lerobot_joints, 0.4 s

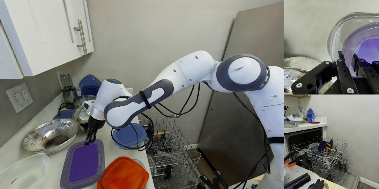R joints 24 38 39 -95 -16 149 -28, 397 670 89, 3 45 -89, -100 -4 -5, 18. Camera -89 531 551, 87 -25 -42, -27 -96 1
{"j1.pos": 23.8, "j2.pos": 37.7, "j3.pos": 39.0, "j4.pos": -94.8, "j5.pos": -15.9, "j6.pos": 148.6, "j7.pos": -28.1, "grip.pos": 20}

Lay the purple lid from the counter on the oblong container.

{"j1.pos": 25.6, "j2.pos": 39.8, "j3.pos": 37.0, "j4.pos": -90.3, "j5.pos": -17.6, "j6.pos": 146.6, "j7.pos": -26.1, "grip.pos": 0}
